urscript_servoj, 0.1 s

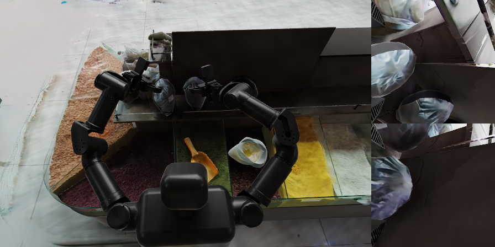R joints 57 -140 -73 -90 -125 31 -27, 663 -92 474, 79 33 -52, 39 -92 0, 94. L joints 76 147 114 -68 68 69 -22, 671 123 474, 55 -53 -64, -69 -72 -1, 94. Camera -192 6 1363, 56 -2 -83, -4 -100 0
servoj([0.9987, -2.4426, -1.2819, -1.5626, -2.1892, 0.5460, -0.4691]) # right
rq_move(0) # right
servoj([1.3302, 2.5650, 1.9892, -1.1940, 1.1920, 1.2105, -0.3878]) # left
rq_move(0) # left

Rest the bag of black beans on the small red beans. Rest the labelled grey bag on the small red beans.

servoj([1.0221, -2.4748, -1.2759, -1.5213, -2.1767, 0.5273, -0.4551]) # right
servoj([1.3442, 2.5851, 1.9834, -1.1729, 1.1816, 1.1916, -0.3821]) # left
rq_move(1) # left
